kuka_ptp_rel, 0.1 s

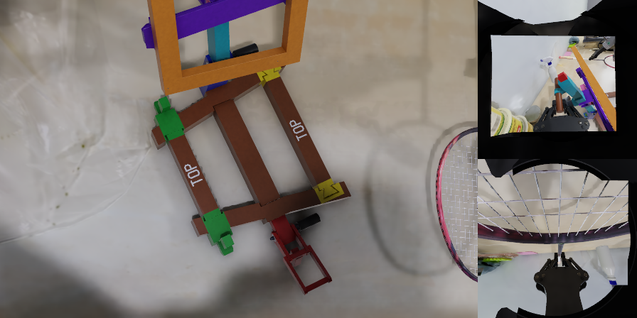R joints 87 65 -112 -92 -67 -17 29, 551 -368 77, 64 -4 -77, 7 100 1, 9. L joints -85 56 88 -72 -66 7 -46, 602 176 278, 46 -80 -38, -88 -44 -15, 17. Camera 178 198 848, 24 -18 -96, 1 -98 18

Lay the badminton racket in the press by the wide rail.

R: PTP_REL {A1 -1.85, A2 -1.73, A3 2.75, A4 -1.66, A5 2.89, A6 2.64, A7 6.68}
R: GRIP(0.0)
L: GRIP(2.0)
